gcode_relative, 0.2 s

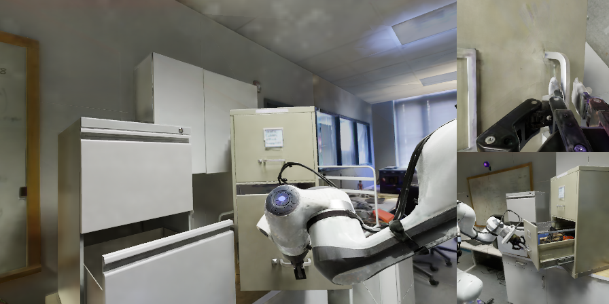R 459 -59 225, 38 -63 -68, -55 44 -71, 12. Camera 46 514 542, 79 -62 4, -61 -79 -4

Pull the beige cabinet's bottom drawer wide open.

G91 G1 X-12.2 Y10.3 Z0.0 A0.0 B0.0 C0.0 S0.3
